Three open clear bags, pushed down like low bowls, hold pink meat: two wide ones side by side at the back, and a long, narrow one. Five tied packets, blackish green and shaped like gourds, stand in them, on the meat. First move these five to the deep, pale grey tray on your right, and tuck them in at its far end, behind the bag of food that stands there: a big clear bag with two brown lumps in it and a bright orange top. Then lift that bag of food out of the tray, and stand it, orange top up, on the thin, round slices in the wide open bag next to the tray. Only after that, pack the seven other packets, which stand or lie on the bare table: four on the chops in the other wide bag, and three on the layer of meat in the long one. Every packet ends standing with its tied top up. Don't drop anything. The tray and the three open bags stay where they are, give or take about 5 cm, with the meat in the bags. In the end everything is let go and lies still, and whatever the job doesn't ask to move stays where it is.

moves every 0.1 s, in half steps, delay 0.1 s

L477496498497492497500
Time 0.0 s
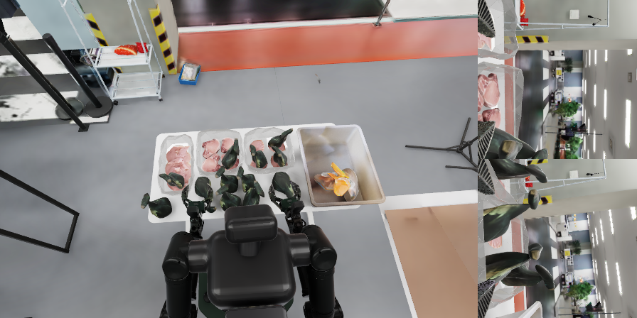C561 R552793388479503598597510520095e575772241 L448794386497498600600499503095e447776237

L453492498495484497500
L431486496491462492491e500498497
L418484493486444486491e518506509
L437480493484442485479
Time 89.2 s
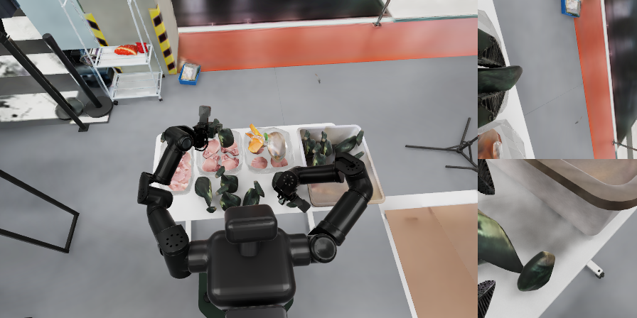C561 R572823379531589533438545436095e610711347 L470771457522562575597494477023e418742341

L504510517
L504494507
L504486505
L503486503
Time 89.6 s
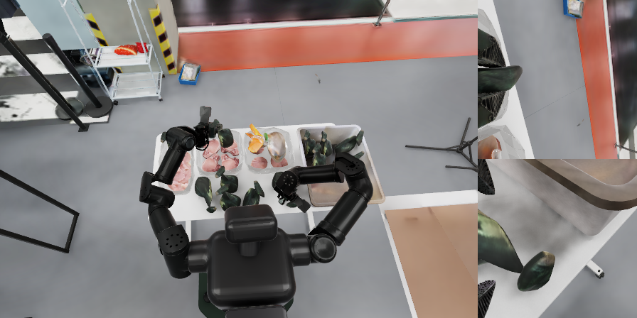C561 R572823379531589533438545436095e610711347 L471774459522563575597494476023e419742342

L503488503
L503488503
L500490503
L500492503
L500494503
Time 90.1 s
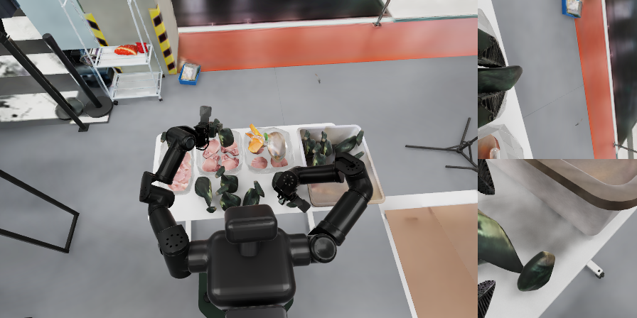C561 R572823379531589533438545436095e610711347 L471773459522562575597494476023e419742342

hold
hold
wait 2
L502516509
L504532517500498500490
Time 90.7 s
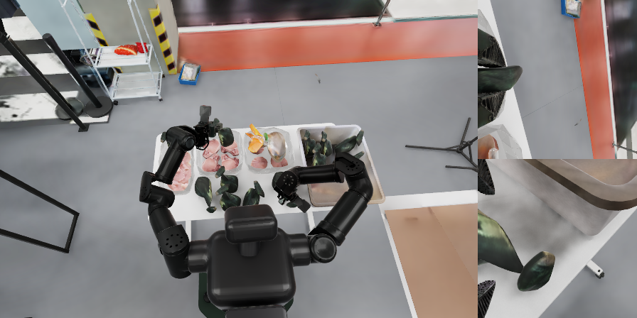C561 R572823379531589533438545436095e610711347 L471772460522561576597494476023e420742342

L515560521500496500490
L527580522499494498490
L523584512
L516574507
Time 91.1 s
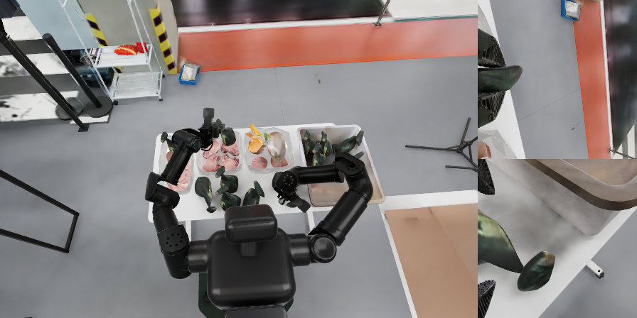C561 R572823379531589533438545436095e610711347 L474783465520560577598493480023e424745343

L504556505
L504548499
L503534497
L503526497
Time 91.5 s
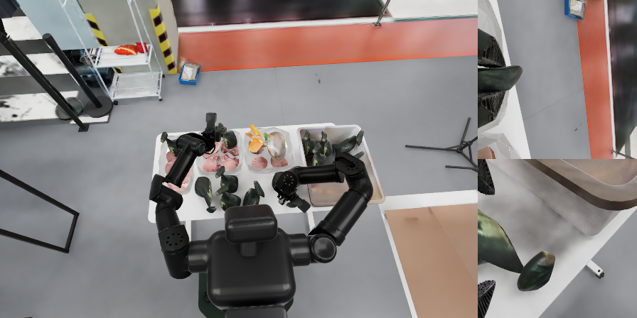C561 R572823379531589533438545436095e610711347 L475792466520561577598493480023e427748342

L503516497498500501535
L502510496498500501535
L500508497498502501530
L499508496498502501514
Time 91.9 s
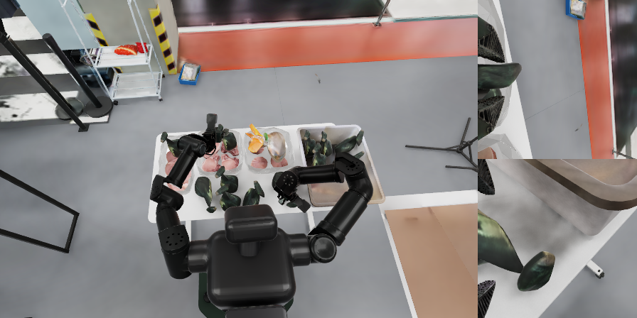C561 R572823379531589533438545436095e610711347 L476794466521561577598493479053e427748342

L496510495
L496512495
L499510496
L497508497
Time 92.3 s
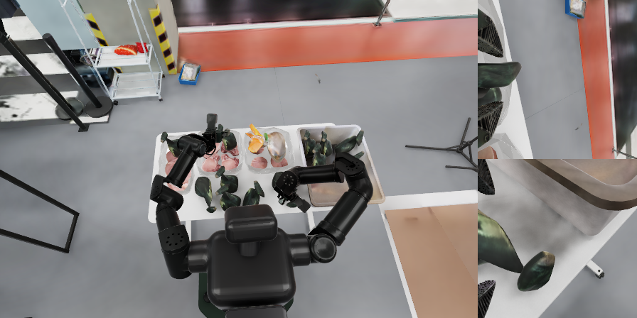C561 R572823379531589533438545436095e610711347 L476794466521561577598493479056e427748342

L499504498
hold
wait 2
L497482490
L493462477
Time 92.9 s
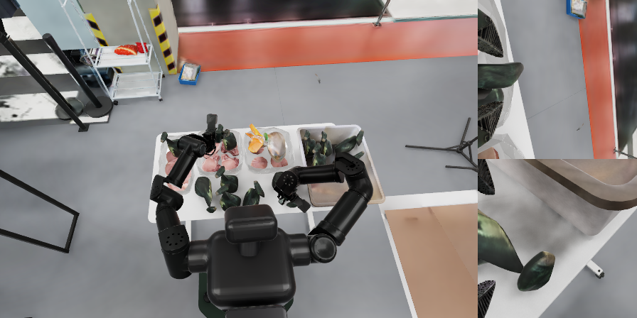C561 R572823379531589533438545436095e610711347 L475795465520562576598493479056e427748342

L491430455
L490412435500498500500
L496428406494496502500
L508450383488496502500
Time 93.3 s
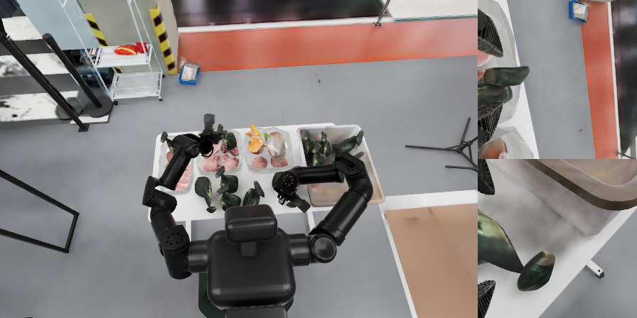C561 R572823379531589533438545436095e610711347 L473781451517565574598495482056e419750337

L510474370488498502512
L505482373491498502512e486548456
L499498369496504501512e470550437
L498506368502512496507
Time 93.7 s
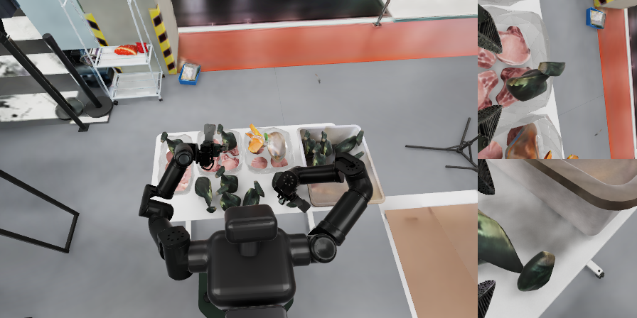C561 R572823379531589533438545436095e610711347 L474777423516570570598495483068e413758326

L490526372507514496500
L493540372513518497500
L498548381512516495500
L496548393509512495500
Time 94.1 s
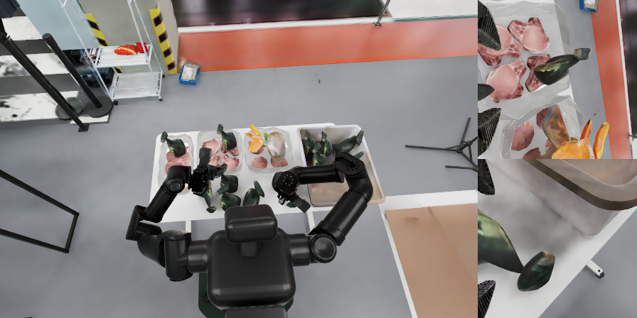C561 R572823379531589533438545436095e610711347 L473782402525564572596494472071e404764307

L498538423505508496500
L497530447
L498514476
L501504492e491492492
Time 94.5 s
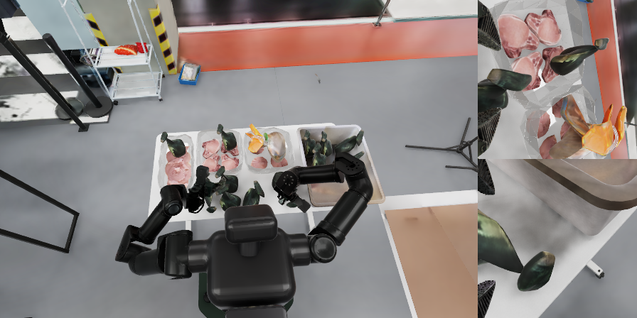C561 R572823379531589533438545436095e610711347 L473789387530562573594493467071e398766288

L498496501
hold
hold
L503496500
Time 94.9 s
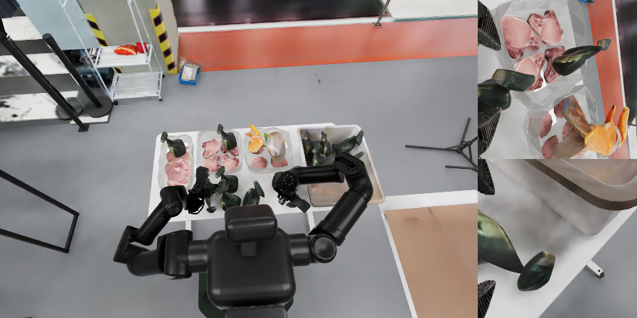C561 R572823379531589533438545436095e610711347 L473789388530562573594493467071e397765288

hold
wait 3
L506512513
L512524529
L517536541
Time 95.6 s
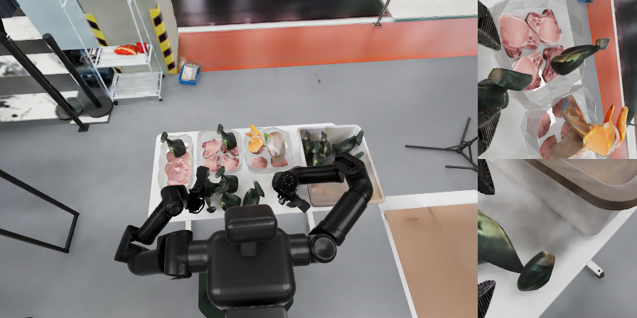C561 R572823379531589533438545436095e610711347 L474791391530561573594493468071e399767290

L519540547
L517534538
L515526530
L510520521501500502460
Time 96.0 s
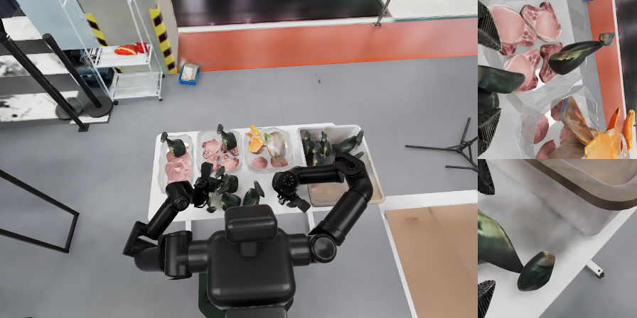C561 R572823379531589533438545436095e610711347 L477798399530561573594493467071e403770294

L507516515501498502460
L505510506500500500460
L501504504499500498460
L497502503500500500466
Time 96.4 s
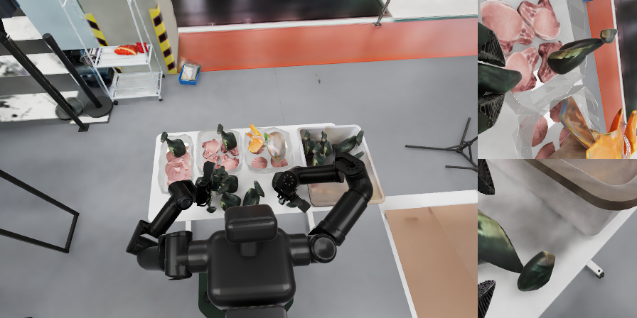C561 R572823379531589533438545436095e610711347 L478799400530561574594493467026e405771296

L497502503498500501474
L497502503498498501476
L496502501500498500476
L497504500500500500477
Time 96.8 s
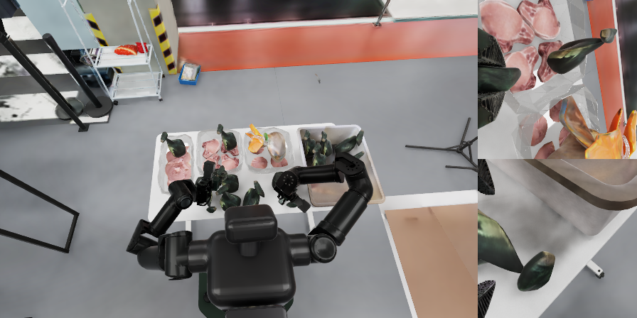C561 R572823379531589533438545436095e610711347 L478799401529561574594493468024e405771296

hold
hold
hold
L496478498
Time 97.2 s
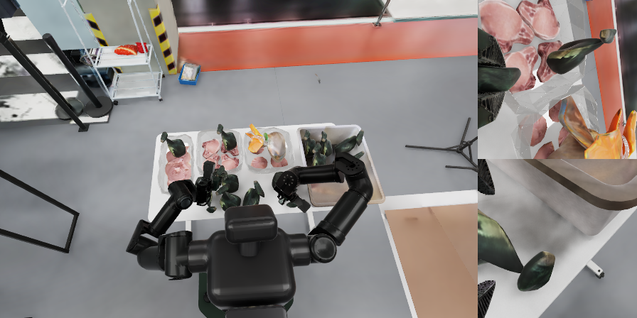C561 R572823379531589533438545436095e610711347 L478799401530561574594493468024e405771296

L495454497
L492418496
L490394495
L482374494507498499490
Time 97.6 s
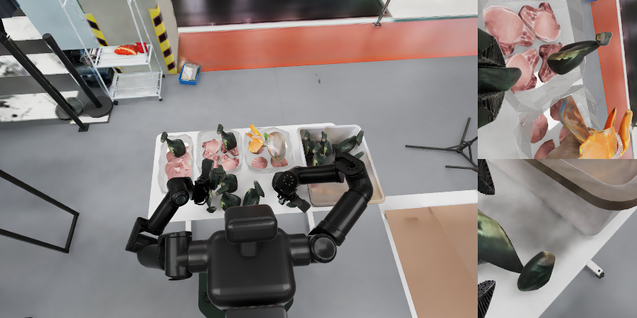C561 R572823379531589533438545436095e610711347 L476789397529563572594493468023e403767301

L472360495507496499490
L452370536507496499490
L431390577506494500490
L415422607506492500490
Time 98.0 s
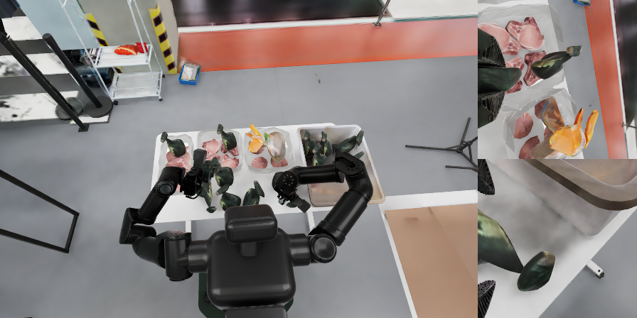C561 R572823379531589533438545436095e610711347 L467766402527563573595494470023e399758310

L414448615504494499490
L407476613502494499490
L406486609503494497490
L433508615503498497490e499458533
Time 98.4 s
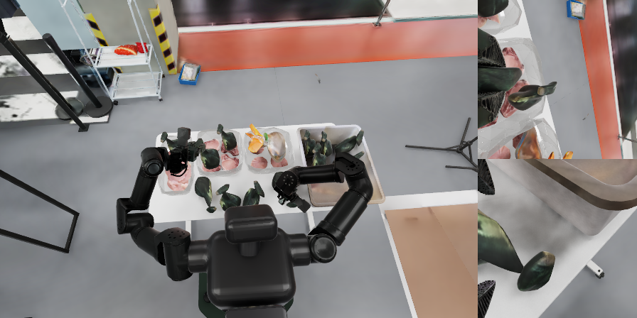C561 R572823379531589533438545436095e610711347 L448763425524563574596495473023e399749320

L462524625e506456544
L489540614500504500490
L512542603
L523528573
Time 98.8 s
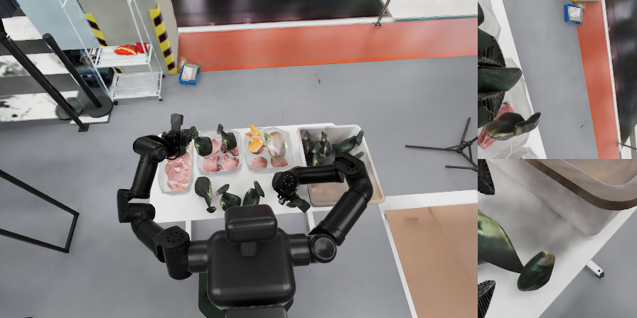C561 R572823379531589533438545436095e610711347 L442771446524562574596495473023e401744327

L516518547
L511502525
L509490511
L508484506
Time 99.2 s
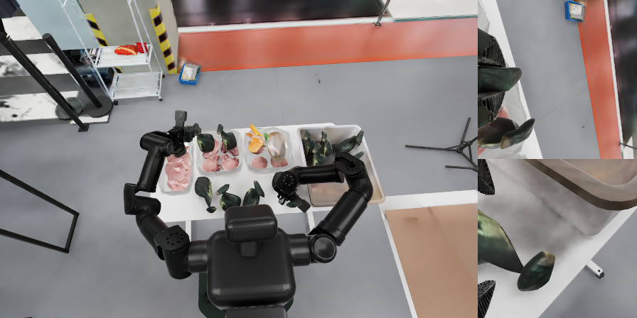C561 R572823379531589533438545436095e610711347 L443776454525563574596494473023e406743332

L508486506
L510486505
L510486505
L507488502
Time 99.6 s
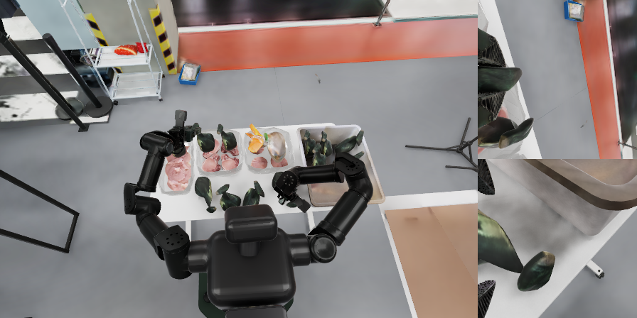C561 R572823379531589533438545436095e610711347 L444775454525562574596494472023e406743332

L504492502
L501496502
hold
hold
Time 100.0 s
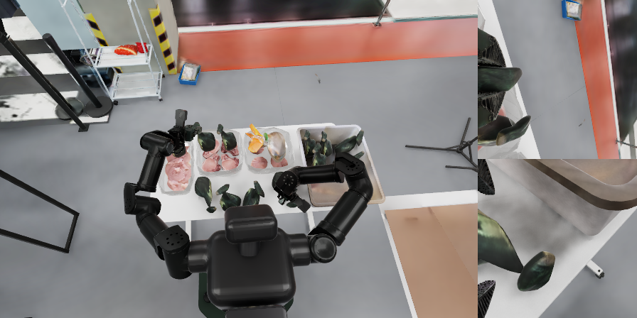C561 R572823379531589533438545436095e610711347 L444774454526562574596494472023e407743333

hold
L500510516500502500490
L502520530
L510546539500502500490
L516566544
L512574529
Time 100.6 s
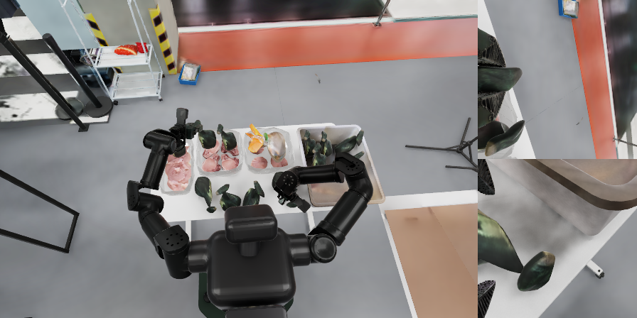C561 R572823379531589533438545436095e610711347 L445781463527560575595494470023e410743335

L507568515
L502554506
L504548499
L502534499
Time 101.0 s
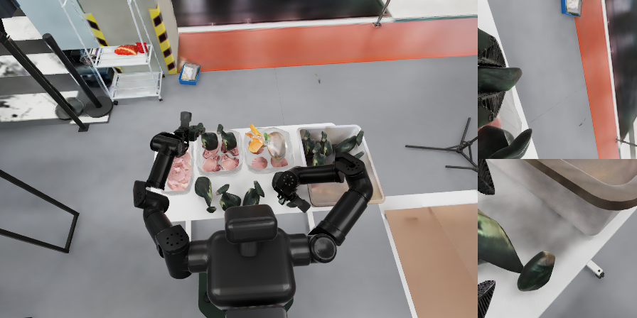C561 R572823379531589533438545436095e610711347 L446791465527561575595494470023e414745337

L503526497
L502516499500502500535
L503510497500502500535
L499508498498500501530
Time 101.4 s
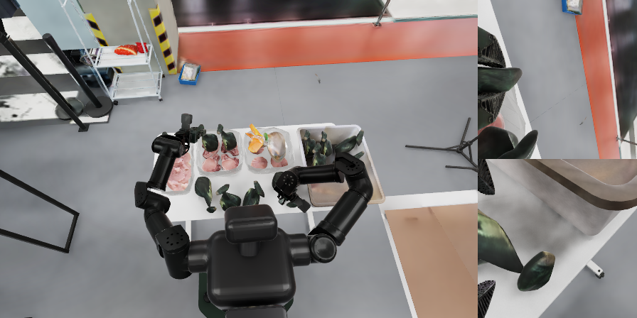C561 R572823379531589533438545436095e610711347 L447794465528560575595493469043e414746337

L497510497498500501513
L499510496
L498510494
L498510494
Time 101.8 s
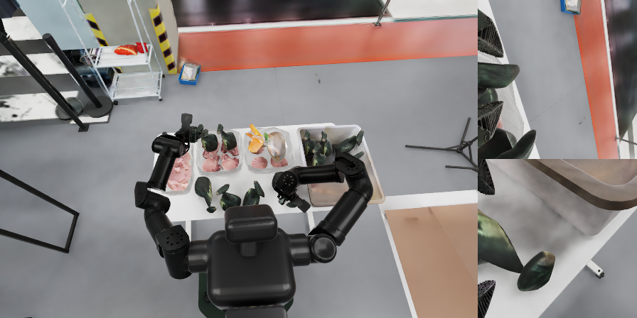C561 R572823379531589533438545436095e610711347 L447794465528560575595494469056e414746337

L497506497
L499504498
hold
hold
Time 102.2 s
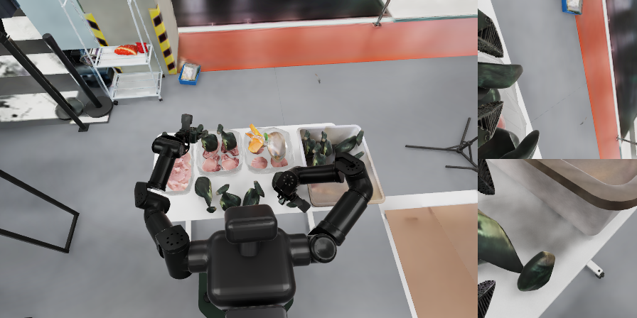C561 R572823379531589533438545436095e610711347 L447795465528561574595494469056e413746336

hold
L495482488
L491462477
L488424461
L486402446
L516418429503504500500
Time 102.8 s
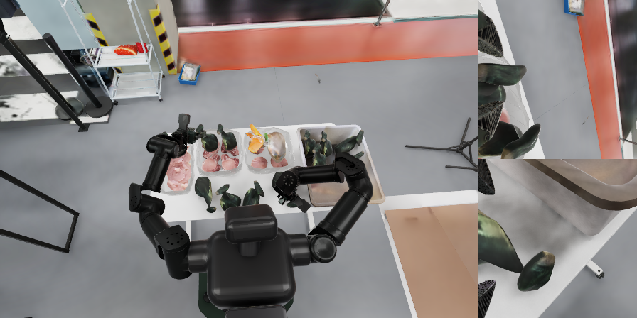C561 R572823379531589533438545436095e610711347 L444783456528562574595494470056e408746331

L548446412503506500500
L580486400502510499500
L589504401503512497500
L600514399502514496514e508558457
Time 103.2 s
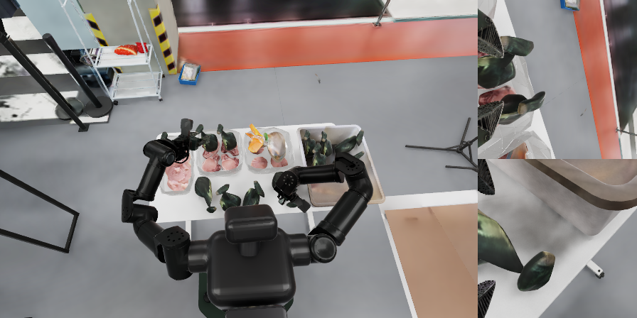C561 R572823379531589533438545436095e610711347 L458777437532560573593494465056e403751323

L601510403502514496514e517556464
L612500410503516495524
L612494415503516497518
L616490417505516496522
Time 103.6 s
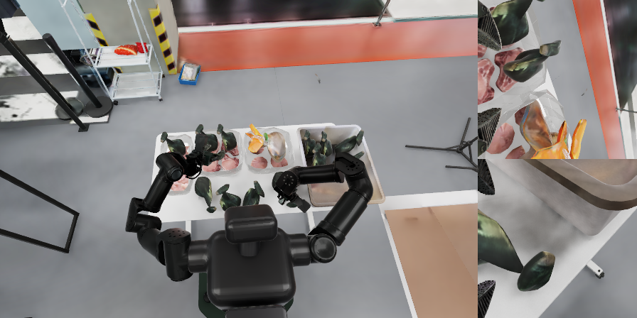C561 R572823379531589533438545436095e610711347 L476778421539559571590493457074e405759317

L620486419506518495515
L614508408505518496510
L604526403505516496505
L587554395503516495500
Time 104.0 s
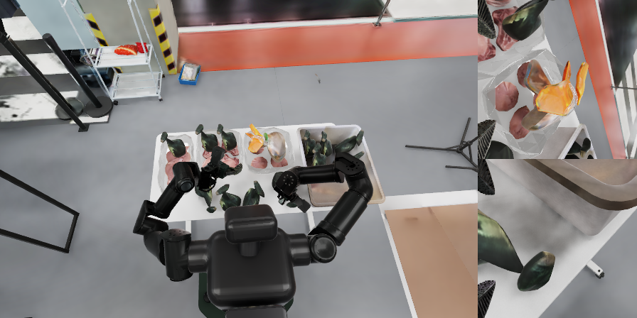C561 R572823379531589533438545436095e610711347 L498778404547555569585494447093e410766314

L575568391503516495500
L557586388502516496500
L552590388500514494500
L541588394499510496500
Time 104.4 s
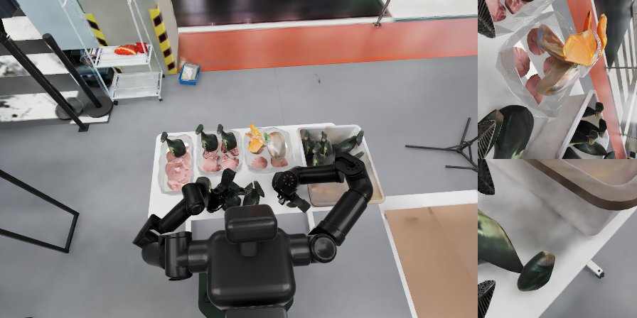C561 R572823379531589533438545436095e610711347 L512793383556549566578494438094e409773297

L542580401497510497500
L518562432497506500500
L499546459
L493524485
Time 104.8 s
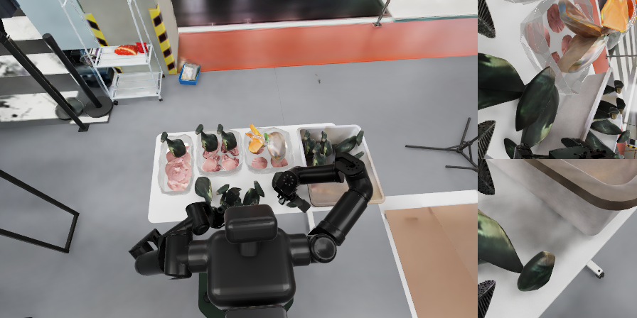C561 R572823379531589533438545436095e610711347 L516805369559549564576493435094e406773286

L498510491
hold
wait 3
L512508514500500497500
L525516526
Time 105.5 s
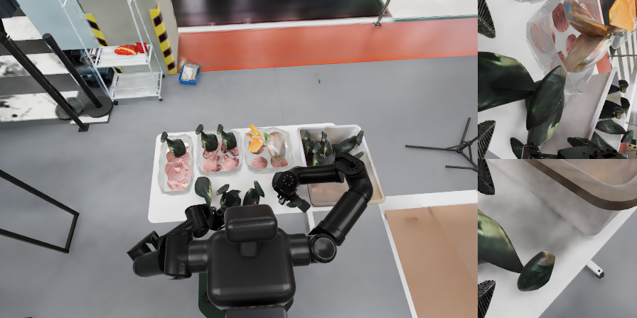C561 R572823379531589533438545436095e610711347 L516807369560549564575492435094e407774286

L535524538
L542526543
L534524537
L526520528
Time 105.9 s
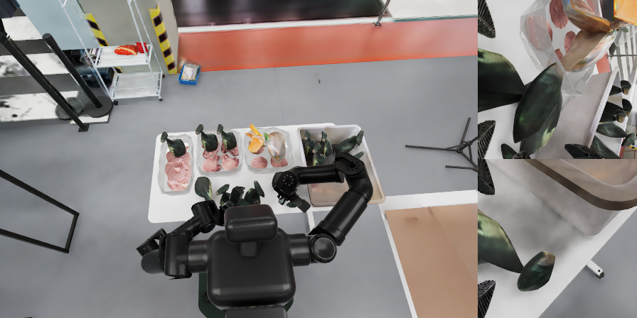C561 R572823379531589533438545436095e610711347 L522812376560549564576492435094e413778289

L520514520502500499460
L516508515502500499460
L509506508500500500460
L504500505500500500460
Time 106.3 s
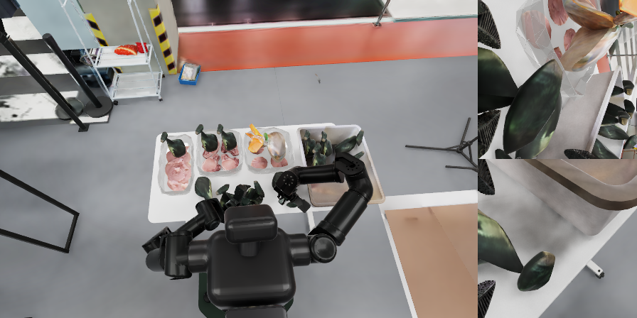C561 R572823379531589533438545436095e610711347 L526814379560548564575492435064e417780292

L500502503500500500460
L500502503500500500460
L500502503500500500460
hold
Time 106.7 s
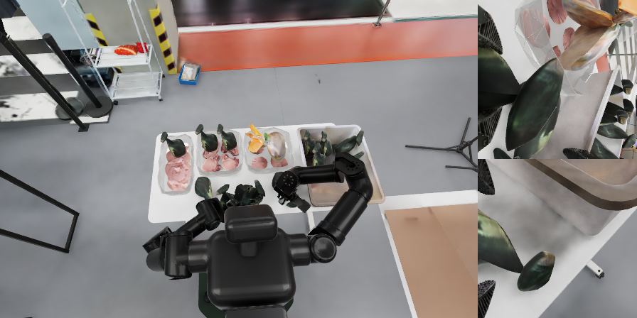C561 R572823379531589533438545436095e610711347 L526814380560548564575492435063e417780293

L498480504
L500458506
L504414523
L508378538
L488370573507500496490
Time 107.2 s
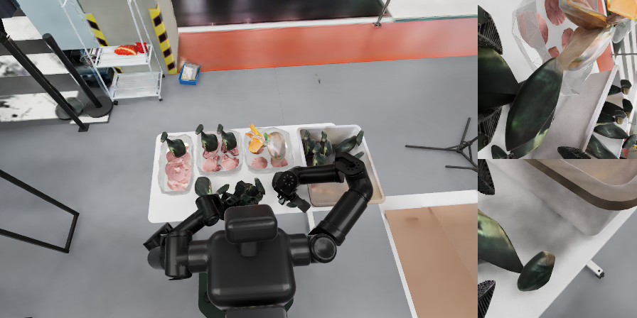C561 R572823379531589533438545436095e610711347 L526803382560551562575491435063e419779299

L468382595506500498490
L448398612504496499490e512474576
L447404613506496498490e507466573
L436420610
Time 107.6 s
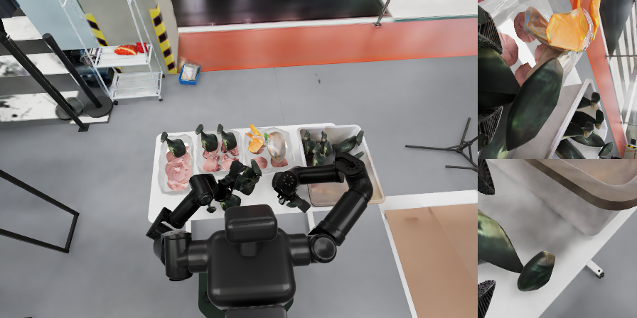C561 R572823379531589533438545436095e610711347 L518785401560550563575492435062e420774313

L426430608
L409452603
L401466600
L394486598
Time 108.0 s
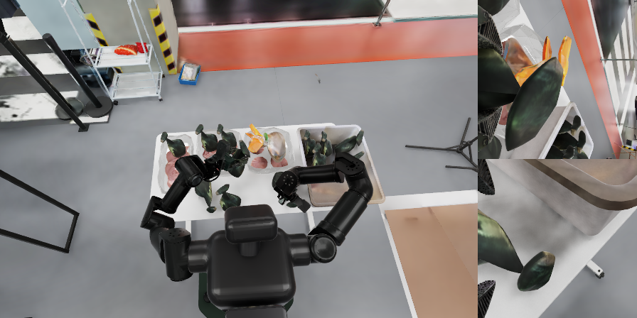C561 R572823379531589533438545436095e610711347 L502777420561549563575491434062e415764322

L396496594501498502490
L398512587
L398516587
L408534565
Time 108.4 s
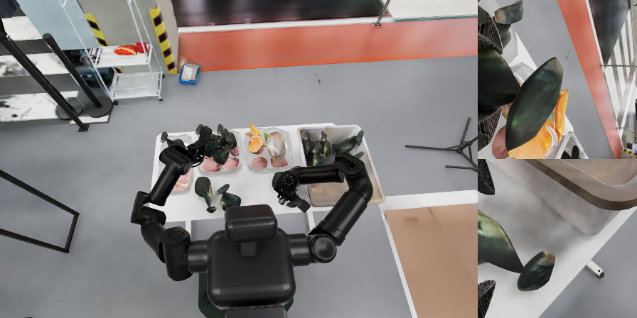C561 R572823379531589533438545436095e610711347 L481779439560549563575492434062e408756324

L423548545
L452550517
L473540502
L495516497
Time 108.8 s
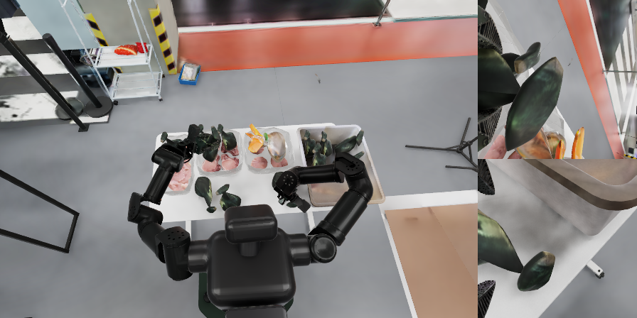C561 R572823379531589533438545436095e610711347 L469789444559550564576492435062e406754324

hold
L504492502
L504492502
L503492500
L503492500
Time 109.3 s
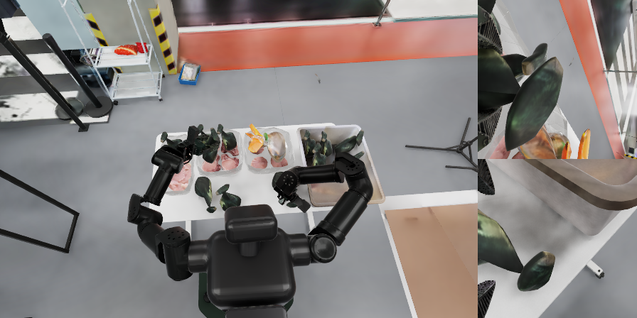C561 R572823379531589533438545436095e610711347 L469790444559550563576492435062e406755323

L501494502
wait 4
L492520494498500501490
L485544489
L480576480
